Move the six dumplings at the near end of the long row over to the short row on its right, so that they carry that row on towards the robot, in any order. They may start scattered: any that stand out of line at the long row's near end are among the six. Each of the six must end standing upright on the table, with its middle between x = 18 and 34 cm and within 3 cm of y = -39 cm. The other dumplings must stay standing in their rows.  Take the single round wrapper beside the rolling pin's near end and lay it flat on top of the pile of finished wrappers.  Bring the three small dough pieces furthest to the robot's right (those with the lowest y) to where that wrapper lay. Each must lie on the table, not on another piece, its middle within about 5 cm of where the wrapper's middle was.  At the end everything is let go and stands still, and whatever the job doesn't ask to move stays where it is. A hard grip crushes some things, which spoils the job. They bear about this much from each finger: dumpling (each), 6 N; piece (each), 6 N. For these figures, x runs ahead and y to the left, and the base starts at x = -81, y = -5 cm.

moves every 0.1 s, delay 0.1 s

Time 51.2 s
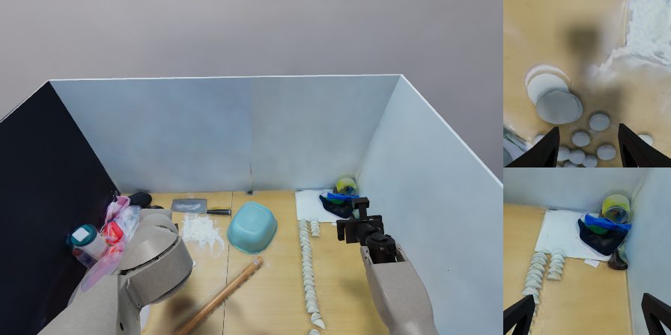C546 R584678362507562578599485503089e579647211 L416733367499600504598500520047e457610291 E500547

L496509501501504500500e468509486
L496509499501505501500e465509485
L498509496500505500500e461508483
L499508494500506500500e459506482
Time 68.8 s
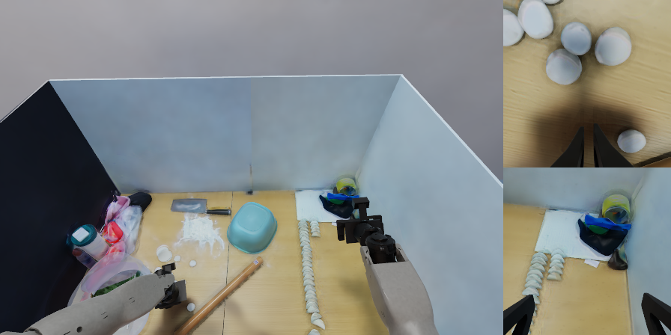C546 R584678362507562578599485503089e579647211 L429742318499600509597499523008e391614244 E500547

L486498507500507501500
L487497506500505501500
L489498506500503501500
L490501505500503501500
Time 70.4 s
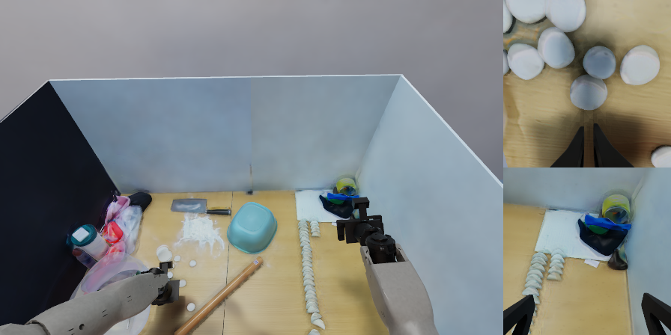C546 R584678362507562578599485503089e579647211 L424745320499600508599500513008e392614246 E500547

L500498501
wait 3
L499499500501501500500
L498500500
L498502499
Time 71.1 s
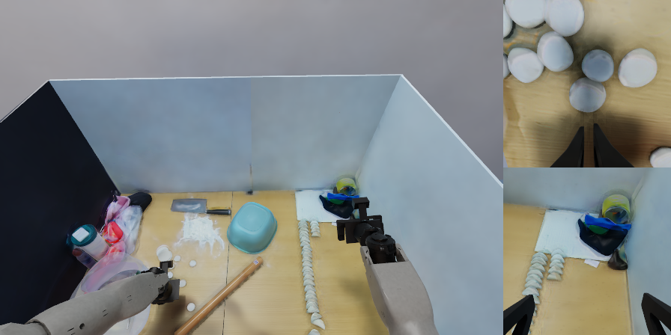C546 R584678362507562578599485503089e579647211 L424745321499600509599500512008e392614247 E500547

L498504500
L497505500
L498505500
L500503501
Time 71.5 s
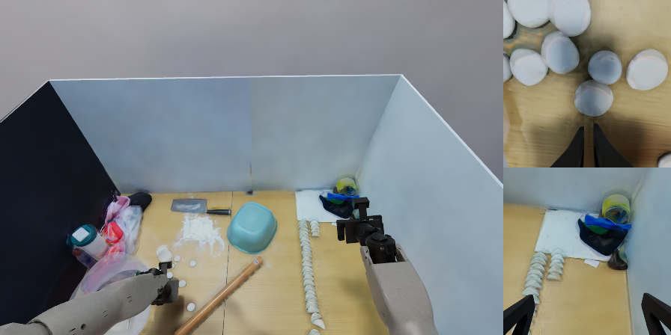C546 R584678362507562578599485503089e579647211 L422747320499600509599500512008e393614247 E500547

L500502502
L500501503
L500500504
L501499504
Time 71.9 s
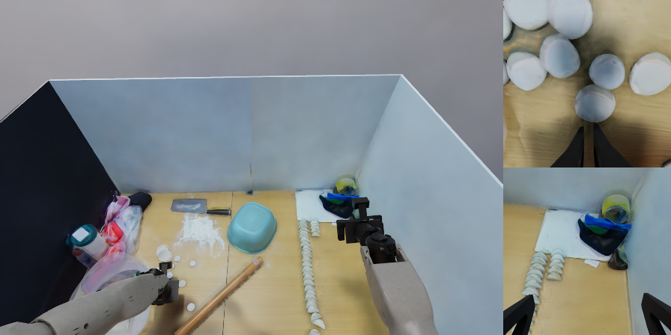C546 R584678362507562578599485503089e579647211 L422748321499600509599500512008e394615247 E500547

L501499504
L501499505
L501499505
L501498506
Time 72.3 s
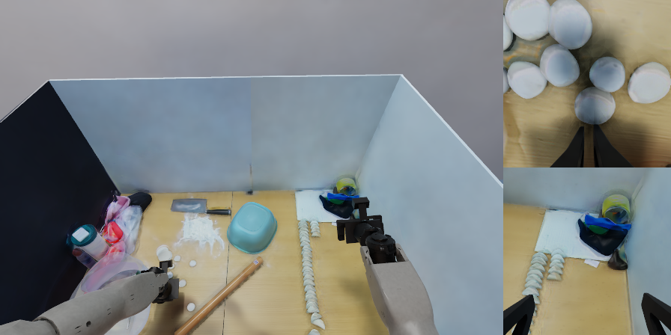C546 R584678362507562578599485503089e579647211 L422748323498600509599500513008e395615248 E500547

L501499506
L501499506
L501499507
L502499506
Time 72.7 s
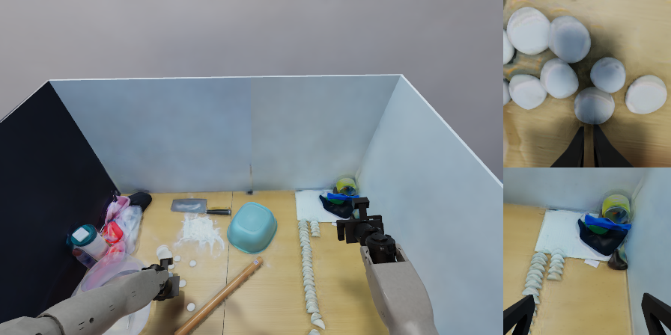C546 R584678362507562578599485503089e579647211 L422748325498600509599500513008e396616249 E500547

L501499506
L502499505
L501499504
L501499503
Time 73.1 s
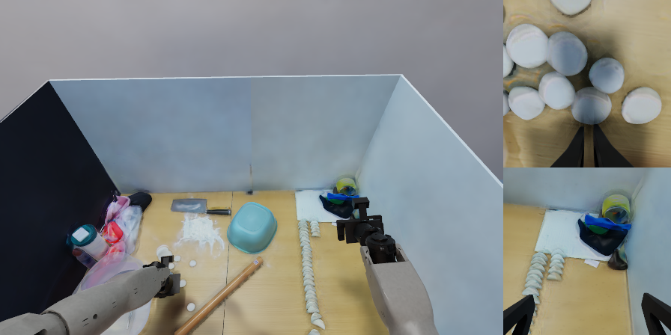C546 R584678362507562578599485503089e579647211 L422748327499600509599500513008e397616251 E500547

L500499502
L500499502
hold
hold
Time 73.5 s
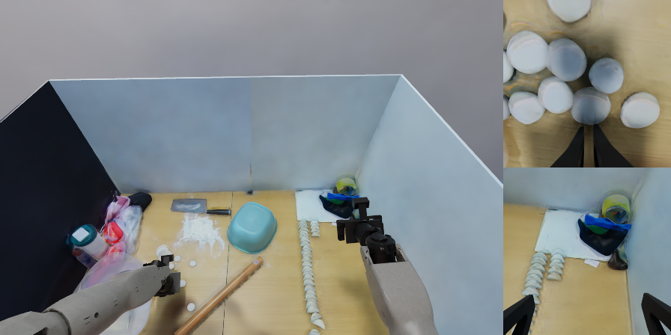C546 R584678362507562578599485503089e579647211 L422748328499600509599500513008e398616251 E500547

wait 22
L500498498
L501497497
L499495496
L499493496
L495490497
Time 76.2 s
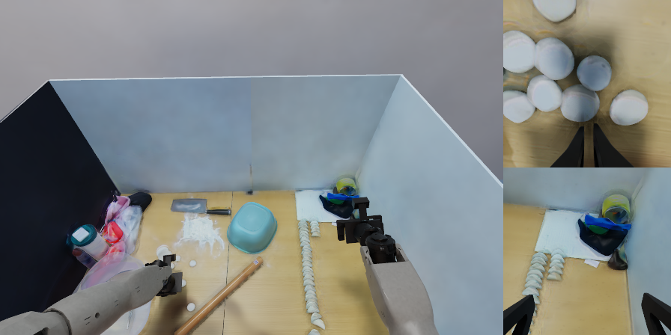C546 R584678362507562578599485503089e579647211 L425747328499600510599499511008e397616251 E500547

L494488497
L496487499500497500540
L498488500500495499540
L500492502500491499528
